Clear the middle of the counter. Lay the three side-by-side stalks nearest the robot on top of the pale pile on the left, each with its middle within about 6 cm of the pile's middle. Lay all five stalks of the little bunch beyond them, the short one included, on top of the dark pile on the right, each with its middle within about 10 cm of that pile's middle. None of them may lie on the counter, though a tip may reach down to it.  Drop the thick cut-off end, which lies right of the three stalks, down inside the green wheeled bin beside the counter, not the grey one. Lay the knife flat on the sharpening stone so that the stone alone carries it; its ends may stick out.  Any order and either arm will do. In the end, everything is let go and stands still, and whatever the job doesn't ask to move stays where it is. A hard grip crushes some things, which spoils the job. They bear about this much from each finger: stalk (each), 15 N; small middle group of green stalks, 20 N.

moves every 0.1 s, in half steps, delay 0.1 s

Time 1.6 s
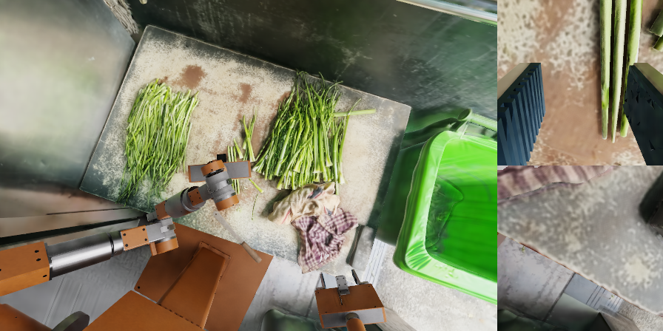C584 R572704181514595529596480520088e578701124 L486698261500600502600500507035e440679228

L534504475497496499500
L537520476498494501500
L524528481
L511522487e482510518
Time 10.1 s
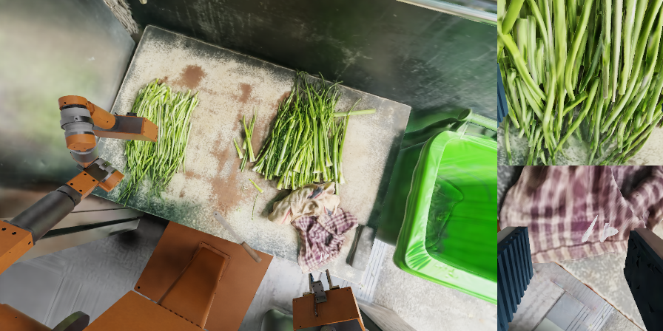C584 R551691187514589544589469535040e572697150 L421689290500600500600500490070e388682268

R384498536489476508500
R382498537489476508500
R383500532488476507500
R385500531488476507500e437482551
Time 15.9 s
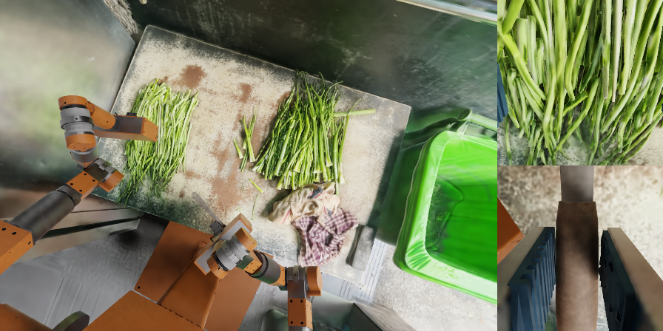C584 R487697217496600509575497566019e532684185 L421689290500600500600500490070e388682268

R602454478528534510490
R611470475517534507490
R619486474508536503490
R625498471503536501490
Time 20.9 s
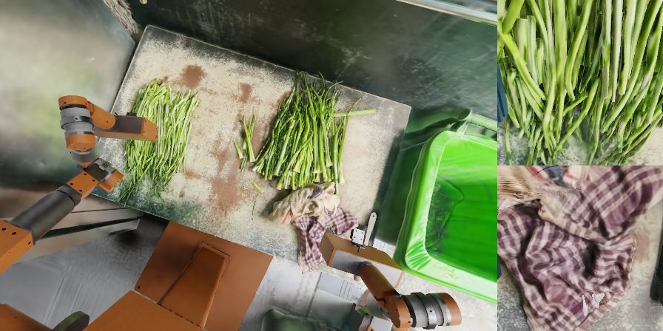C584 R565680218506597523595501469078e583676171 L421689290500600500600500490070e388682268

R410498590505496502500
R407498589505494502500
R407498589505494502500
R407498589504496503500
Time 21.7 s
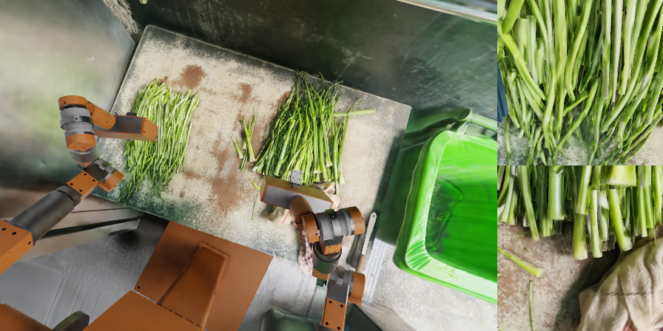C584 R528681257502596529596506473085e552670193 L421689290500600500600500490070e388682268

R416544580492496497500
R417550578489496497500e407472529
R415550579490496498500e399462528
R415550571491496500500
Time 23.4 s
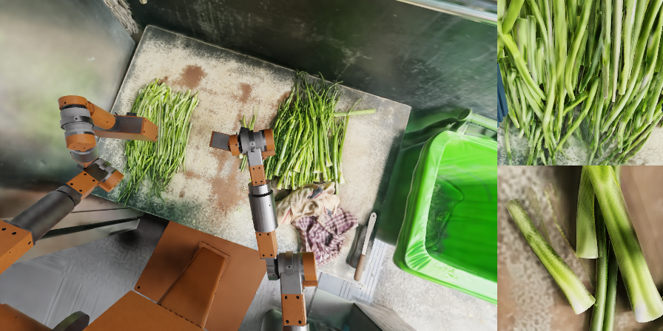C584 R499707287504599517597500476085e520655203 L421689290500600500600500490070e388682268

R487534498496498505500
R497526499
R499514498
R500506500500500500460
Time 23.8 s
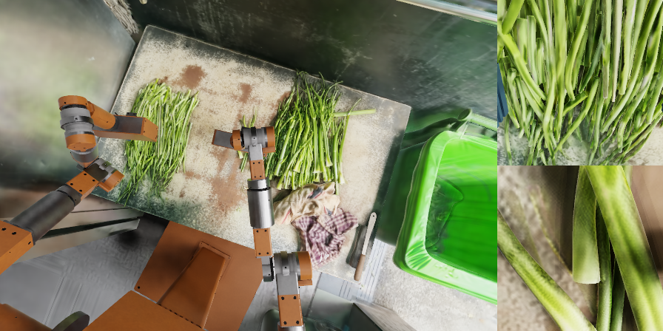C584 R498712288503599514597501477085e517653203 L421689290500600500600500490070e388682268

R500502500500500500460
R500500500500500500465
R500500500500500500478
R500500500500500500490
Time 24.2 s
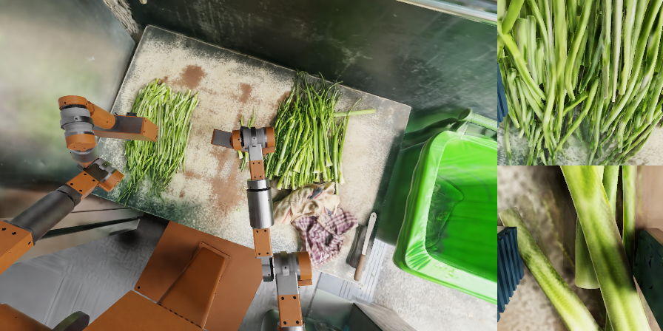C584 R497712288501599515597502477048e517653203 L421689290500600500600500490070e388682268

R502500499500500500495
hold
hold
hold
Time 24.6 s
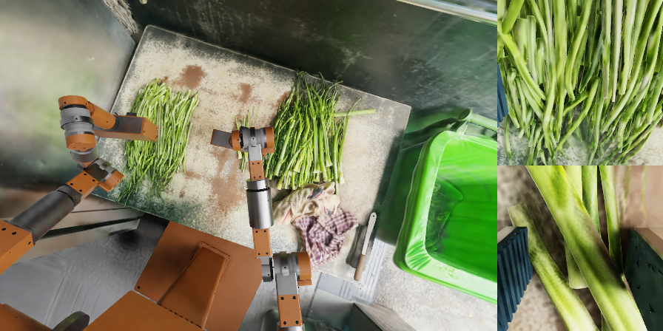C584 R497711288501599515597502477042e516653203 L421689290500600500600500490070e388682268

hold
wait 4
R498500501500500500495
R500500500500500500495
R500500500500500500494
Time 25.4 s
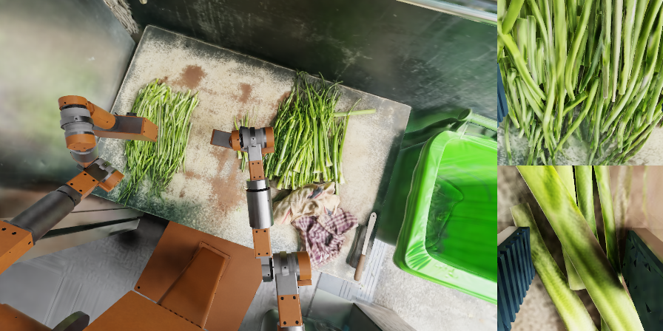C584 R497711288501599515597502478040e516653203 L421689290500600500600500490070e388682268

R500500500500500500494
R500500500500500500494
R500500500500500500494
R500500500500500500494
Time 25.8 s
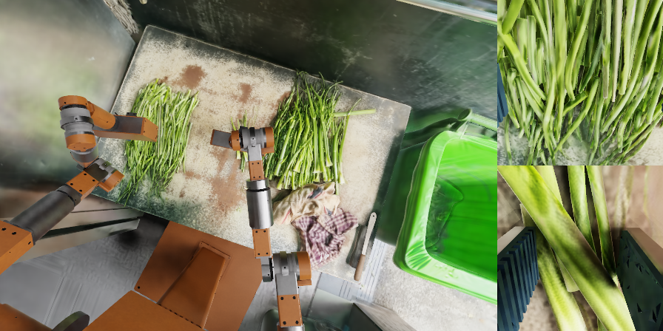C584 R497711288501599515598502478035e516653203 L421689290500600500600500490070e388682268

R500500500500500500494
R500500500500500500494
R500500500500500500495
R500500500500500500507
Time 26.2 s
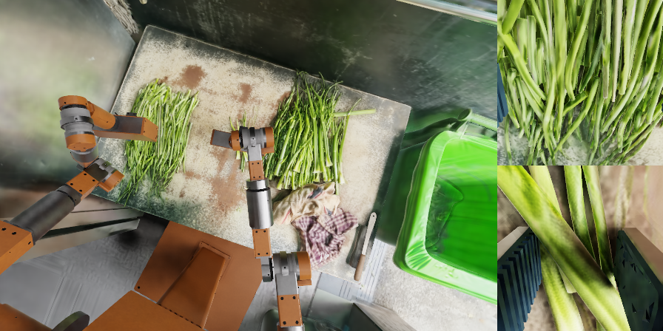C584 R497711288501599515598502478032e516653203 L421689290500600500600500490070e388682268

hold
hold
hold
hold
R500494500
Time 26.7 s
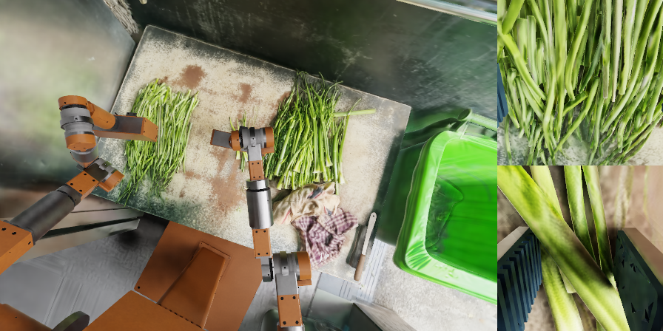C584 R497711288501599515598502478032e516653203 L421689290500600500600500490070e388682268

R500486500
R500470500504500498500
R498458501506500499500
R499462503508500498500
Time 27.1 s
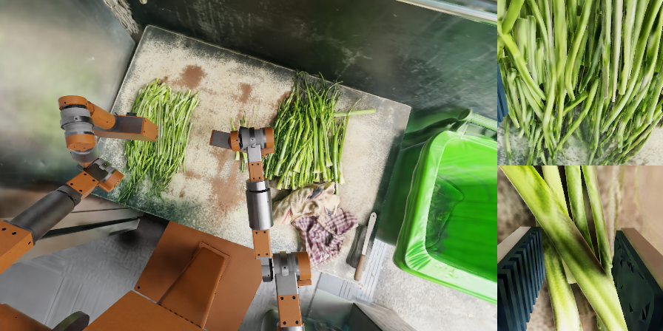C584 R497708288502599516598502478031e516654203 L421689290500600500600500490070e388682268

R501472502506500499507
R500486500
R500496500
R500500500500500500507
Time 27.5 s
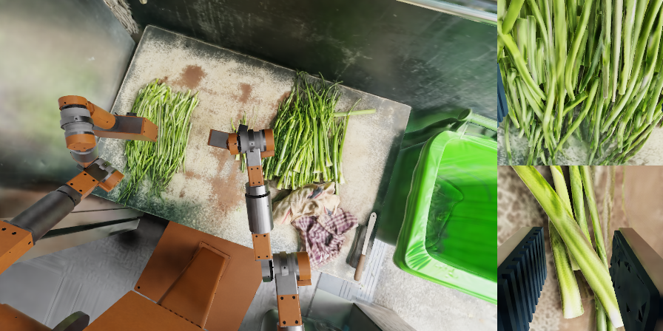C584 R497702288503598519598502478029e516655202 L421689290500600500600500490070e388682268

hold
hold
R500500500502500499507
R499502498497494499527
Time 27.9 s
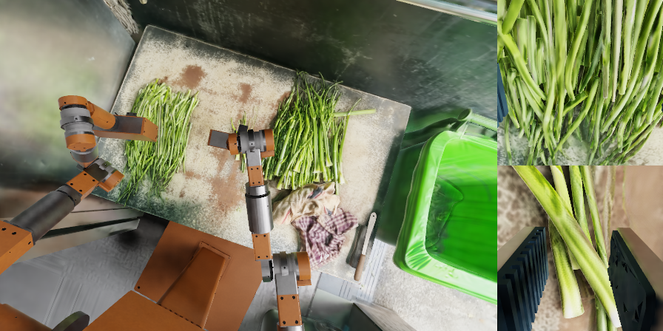C584 R497702288503598520598502478027e516654202 L421689290500600500600500490070e388682268

R498506496494488501528
R498506496494480501519
R497510495492474502507
R500520496494482501500
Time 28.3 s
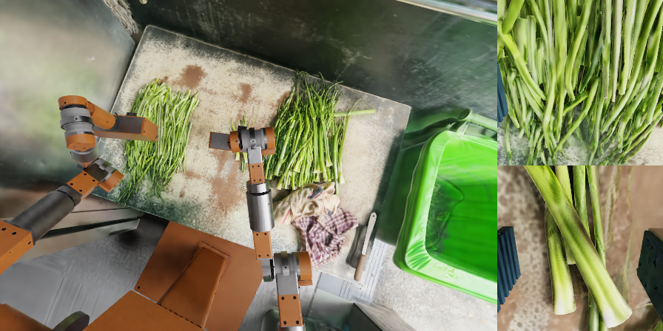C584 R497705287501599515599500489054e517653203 L421689290500600500600500490070e388682268

R498526496497490499500
R499530498
R500532500
R500524500
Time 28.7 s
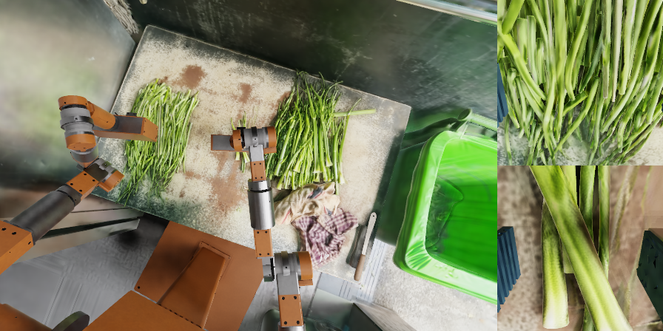C584 R497709287500599513600501496054e517653203 L421689290500600500600500490070e388682268

R499514498
R500506500500500500484
R500502500500500500484
R500500500500500500491
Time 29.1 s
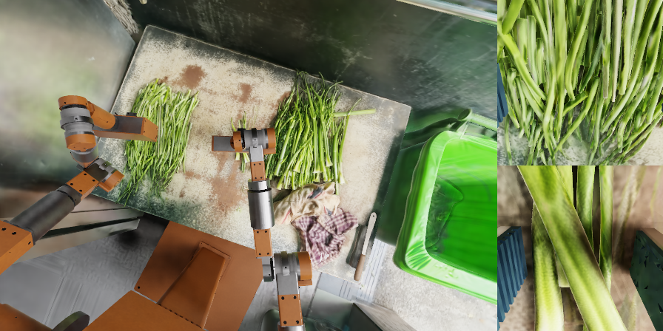C584 R497712287500599513600500496045e517654203 L421689290500600500600500490070e388682268

hold
hold
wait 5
R500500500500500500495
R500500500500500500495
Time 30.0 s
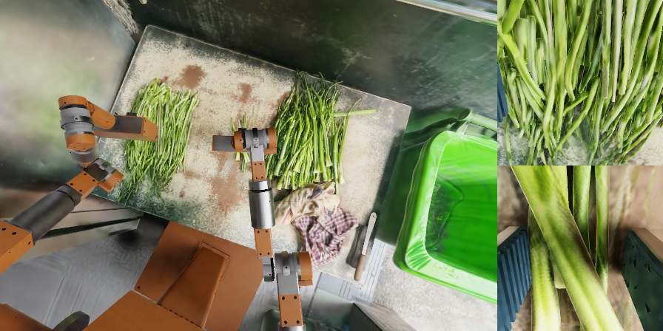C584 R497712287500599513600500495040e517654203 L421689290500600500600500490070e388682268

R500500500500500500494
R500500500500500500494
R500500500500500500494
R500500500500500500494
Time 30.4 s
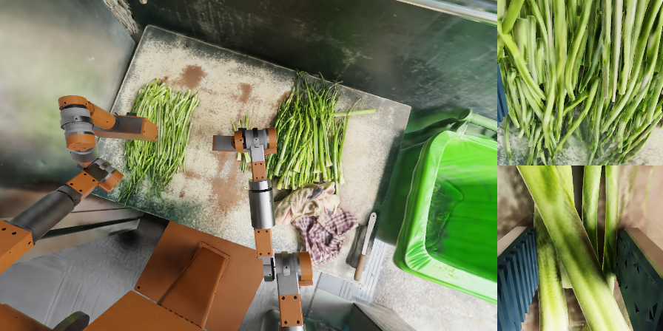C584 R498712287500599513600500495034e517654203 L421689290500600500600500490070e388682268

R500500500500500500494
R500500500500500500494
R500500500500500500495
R500500500500500500507
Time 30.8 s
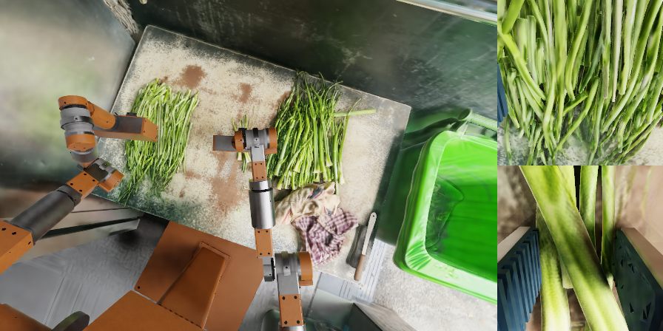C584 R498712287500599513600500495031e517654203 L421689290500600500600500490070e388682268

hold
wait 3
R500492500
R500486500
R500470500504500500500
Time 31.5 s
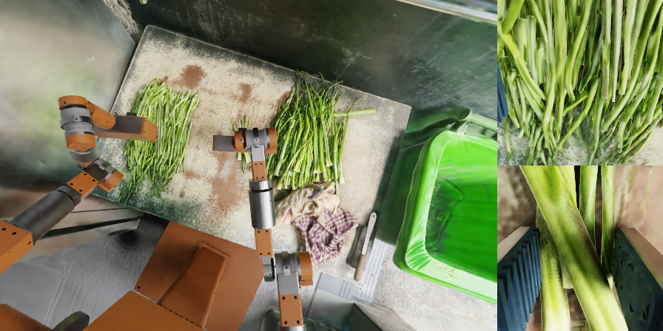C584 R498712286500599513600500495031e517655202 L421689290500600500600500490070e388682268

R500458500509500500500
R501464502511500499500
R500474500509500500500
R500486500
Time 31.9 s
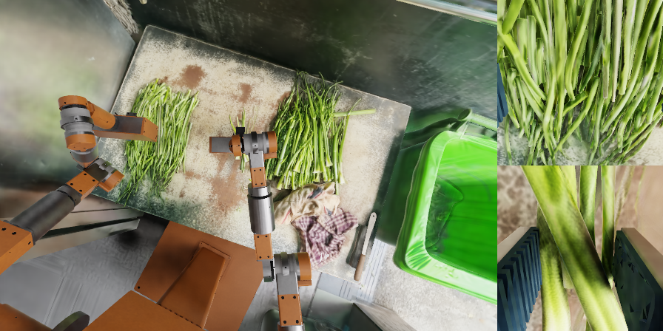C584 R496704286500598519600501497031e517657202 L421689290500600500600500490070e388682268

R501496502
hold
hold
hold
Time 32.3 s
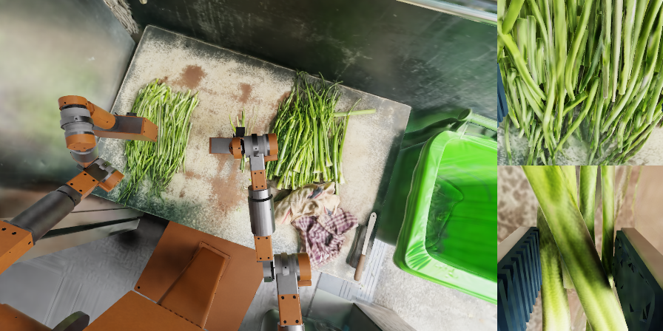C584 R496703287499598520600501497031e518658201 L421689290500600500600500490070e388682268

hold
R510492502
R519486501
R537470506500504500500
R553456506500506500500
R568452509500506500500
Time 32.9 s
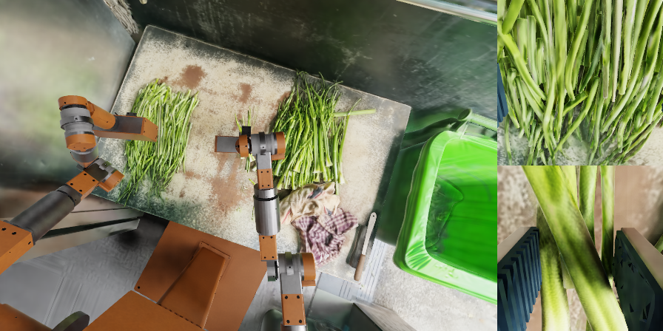C584 R502699287501598519600500494031e520656202 L421689290500600500600500490070e388682268

R575456510500508500500
R583468511502508499500
R581482512501506502500
R589492510500508500500
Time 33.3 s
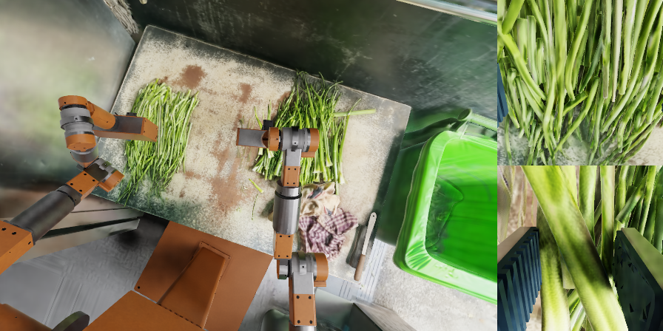C584 R519692289502598520599500489031e526653204 L421689290500600500600500490070e388682268

R583498511501508502500
R582506509501506502500
R576510507499506503500
R557514506e501492502
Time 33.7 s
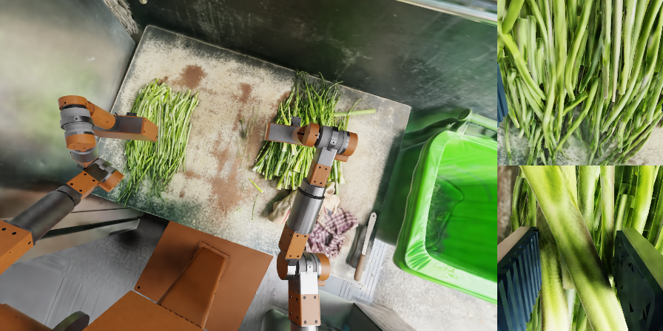C584 R537692291503598520599501484031e527651204 L421689290500600500600500490070e388682268

R534516505e503494501
R513514504
R505510502
R503504501497502499516
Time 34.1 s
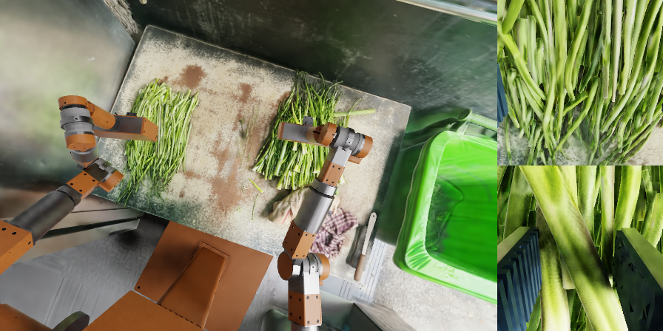C584 R544695292503598520598501483031e528650205 L421689290500600500600500490070e388682268

R500500500499502498516
R498498501498500501509
hold
hold
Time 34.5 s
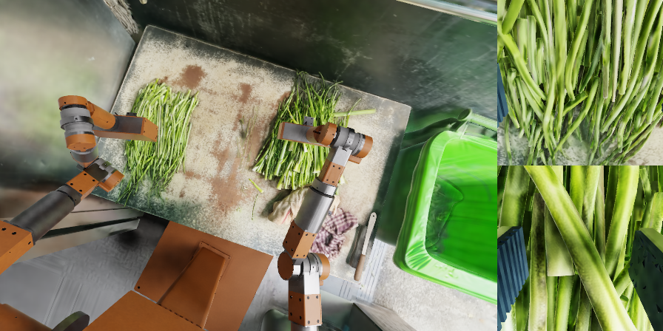C584 R544695292503598520598501482047e528650205 L421689290500600500600500490070e388682268

hold
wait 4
R496488497504498500500
R495476496511496499500
R474470473508480498500
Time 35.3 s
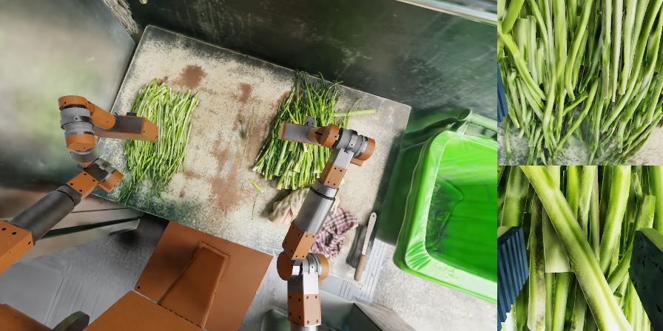C584 R545692292503597523598501482047e527651204 L421689290500600500600500490070e388682268

R452470448504466495500
R435480432497454495474
R425494417490444494474e483550475
R424502416489442492483e493550474
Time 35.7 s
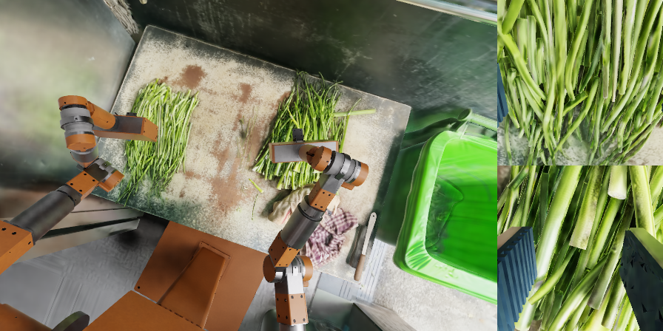C584 R533687279499597523599498512033e520660200 L421689290500600500600500490070e388682268

R427508416490444489494
R434526422485444492500
R437542427481444494500
R447552438481452494500
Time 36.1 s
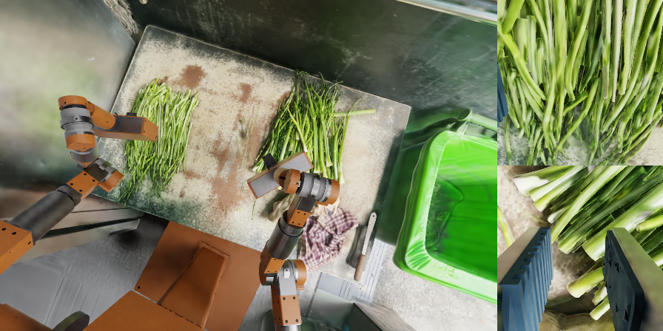C584 R519691262497599512585496553023e517669195 L421689290500600500600500490070e388682268

R457558448481458494500e505532479
R474552468489476497500e511528483
R493544486496490497500
R497530495
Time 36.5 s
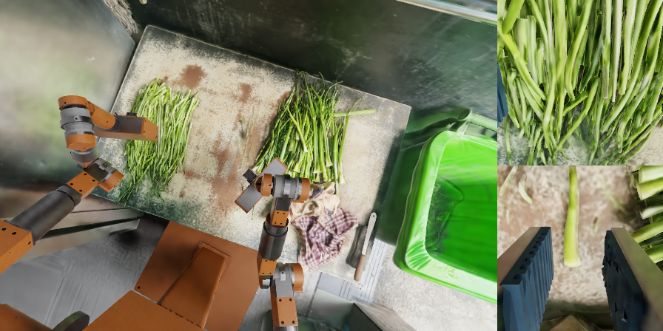C584 R510701253498600502569500573023e516675191 L421689290500600500600500490070e388682268

R499520498
R500510500
hold
hold
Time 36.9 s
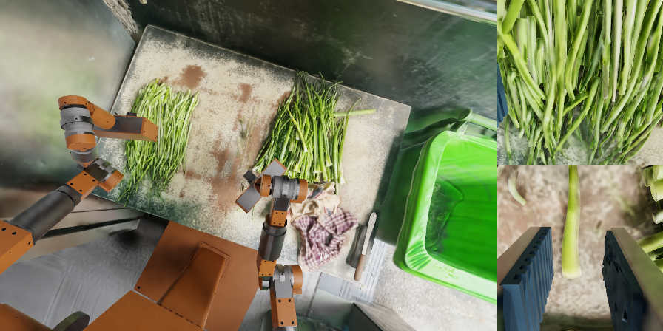C584 R510705252499600501568500573023e516677189 L421689290500600500600500490070e388682268

hold
R497508495500506500500
R494514492500512500500
R495528494498508501500
R496536497
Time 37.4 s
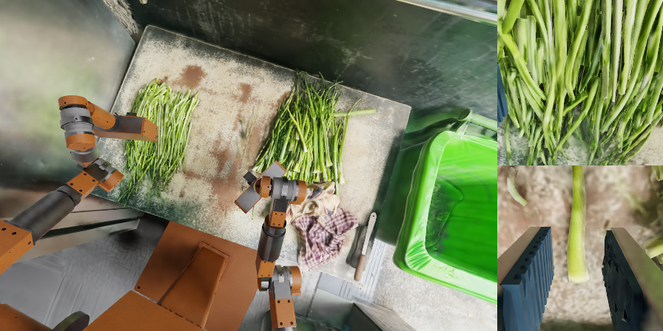C584 R510707252498600501571500570023e515678188 L421689290500600500600500490070e388682268

R499528498
R499516498e518510495
R500506500500500500485e518506500
R504502500501500497485
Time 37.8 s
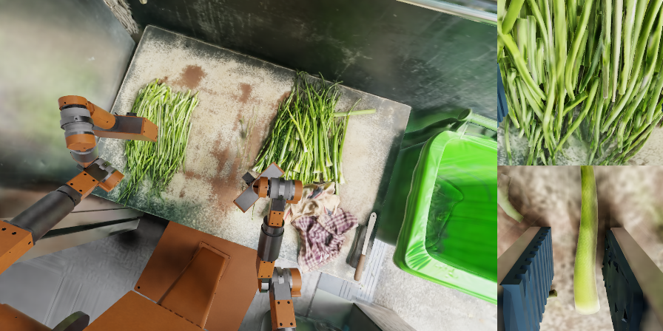C584 R509712251498600501572501570018e516681186 L421689290500600500600500490070e388682268

R500500500500500500494
hold
hold
hold
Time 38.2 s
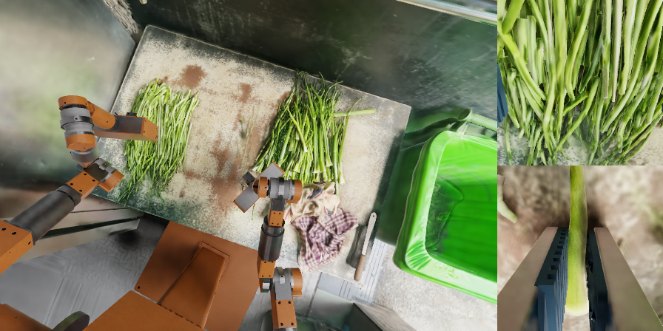C584 R509712251498600501571500570008e517681186 L421689290500600500600500490070e388682268

R500492500
R500484500
R500470500
R500460500
R501466502
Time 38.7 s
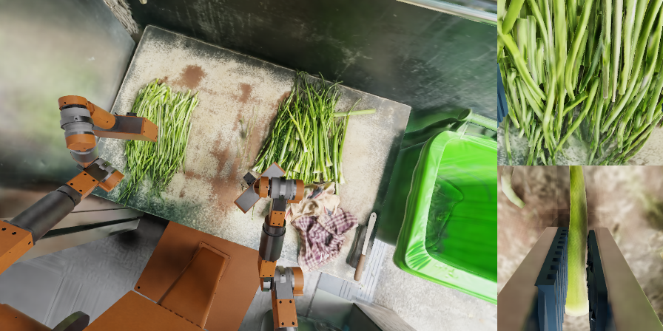C584 R510708251499600500572501570008e517679187 L421689290500600500600500490070e388682268

R499476503e515488512
R501488502e514494506
R503496501
hold
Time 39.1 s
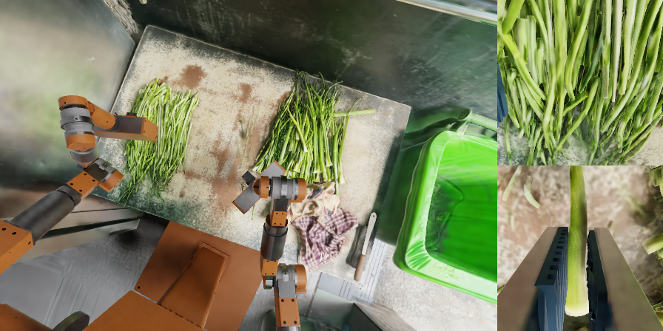C584 R509704251498600501571501570008e519677189 L421689290500600500600500490070e388682268

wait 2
R509484500503504501500
R521470498504508500500
R542442494512514501500
R556416491515518503500
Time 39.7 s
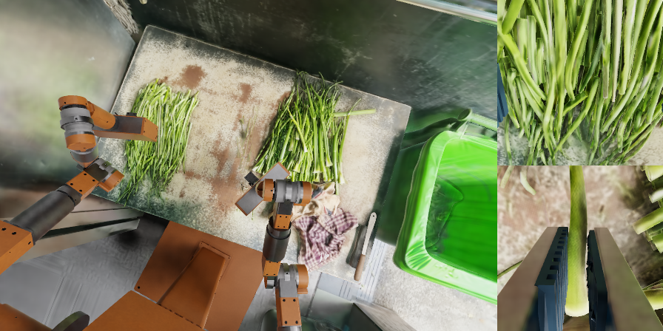C584 R512699250498600504574499567008e521676190 L421689290500600500600500490070e388682268

R572412491517522502500
R580414490517522502500
R596442486514522502500
R609466484512524501500
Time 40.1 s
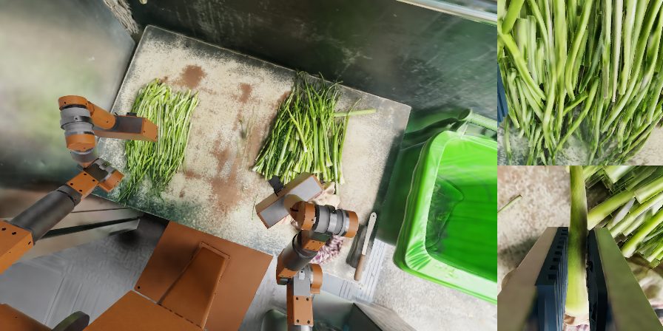C584 R528681248498599516583493555008e530673193 L421689290500600500600500490070e388682268

R618486479508524503500
R622496479508522503500
R628500478507524501500
R626500477507524501500
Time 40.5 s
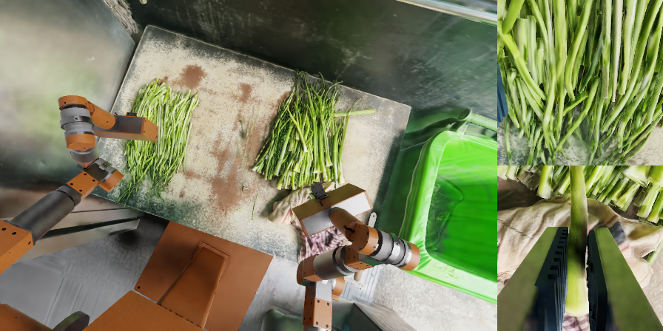C584 R553678244500598522592491538008e545674191 L421689290500600500600500490070e388682268

R626500477507522501500
R626500477507522501500
R627498474505524502500
R625496475506524503500e579492470
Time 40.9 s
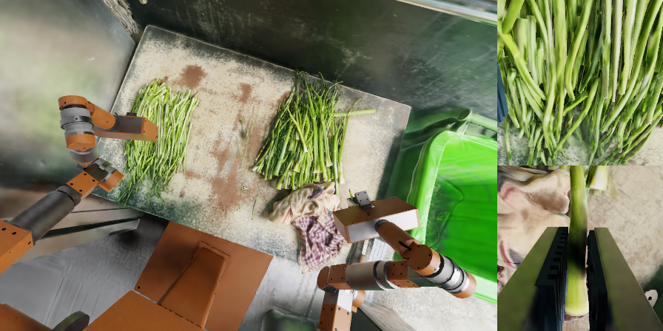C584 R579678239503596527597490522008e560675186 L421689290500600500600500490070e388682268

R625490475506522503500e579486470
R627486474505524504500
R623486476505524504500
R623486476505522504500
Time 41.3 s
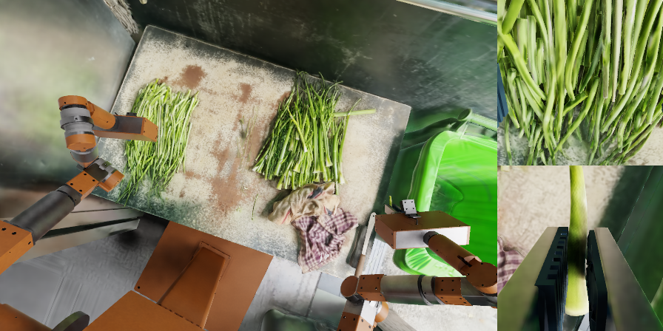C584 R605677235505595530600493505008e575672180 L421689290500600500600500490070e388682268

R625486475503522505500
R625484475505522504500
R623482476505522504500
R622484474505524504500
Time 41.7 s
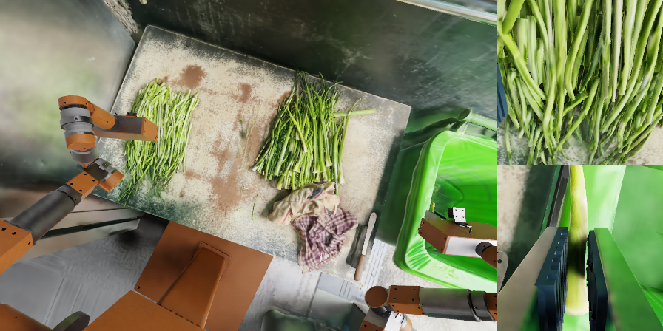C584 R631674230507594532599496489008e588664176 L421689290500600500600500490070e388682268

R617484477505522504500e563452469
R612486477505520504500e560450468
R582488480502516504500
R550490487501510502500
